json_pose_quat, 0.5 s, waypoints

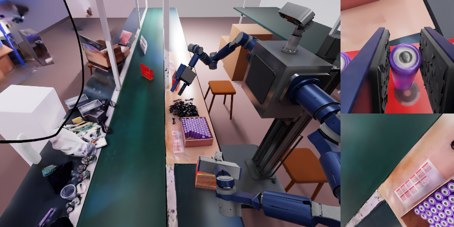R 467 -242 240, 50 43 -75, -58 -48 -66, 85. L 319 272 200, -18 -68 -71, -97 26 0, 17. Camera 542 711 887, -3 -75 -66, -100 3 0
{"right": {"position": [0.467, -0.242, 0.240], "rotation": [0.324, -0.847, 0.396, -0.147], "gripper": 0.085}, "left": {"position": [0.319, 0.272, 0.200], "rotation": [0.302, 0.563, -0.733, 0.233], "gripper": 0.017}}

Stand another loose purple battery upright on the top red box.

{"right": {"position": [0.467, -0.242, 0.239], "gripper": 0.086}, "left": {"position": [0.319, 0.272, 0.194], "rotation": [0.302, 0.564, -0.733, 0.232], "gripper": 0.000}}
